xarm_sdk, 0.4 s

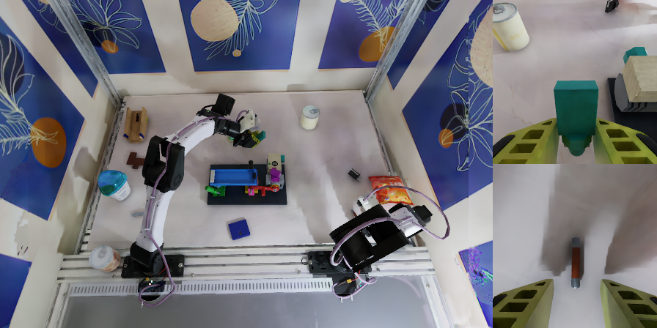R 138 -408 17, 46 19 -87, 39 -92 1, 37. L 438 -54 103, -2 -83 -56, -100 2 1, 25. Camera -169 -15 949, 51 1 -86, -2 -100 -2
right.set_servo_cartesian([137.6, -407.5, 16.9, 179.6, -29.8, 23.0])
right.set_gripper_position(336)
left.set_servo_cartesian([437.9, -54.2, 103.0, 179.3, -56.2, -90.6])
left.set_gripper_position(232)

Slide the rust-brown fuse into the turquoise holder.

right.set_servo_cartesian([138.1, -406.4, 13.9, 179.8, -29.8, 22.3])
right.set_gripper_position(339)
left.set_gripper_position(0)
